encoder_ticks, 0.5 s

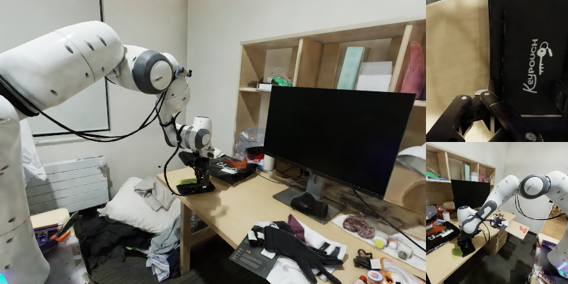R joints 12 57 10 -84 -14 141 47, 663 234 13, 0 -1 -100, 31 95 -1, 65. Camera 84 -502 504, 63 73 -27, 76 -64 6
2180,2701,2156,1090,1886,3658,2582,65

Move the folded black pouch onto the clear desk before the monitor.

2155,2661,2160,1034,1891,3668,2563,24
